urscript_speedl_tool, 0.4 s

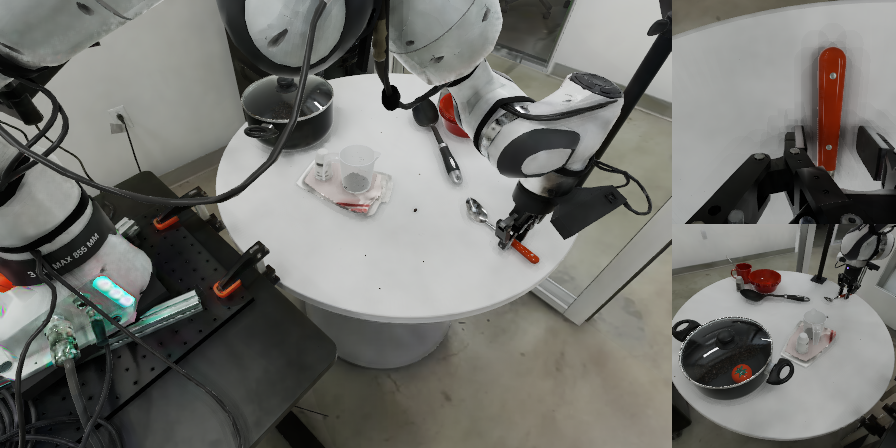R 337 593 457, -1 100 0, -86 0 -50, 42. Camera 604, -3 76 65, 100 4 0

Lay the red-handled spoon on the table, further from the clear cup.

speedl(in_tool([0.001, -0.001, -0.140, 0.01, 0.00, 0.00]), a=5)
rq_move(134)
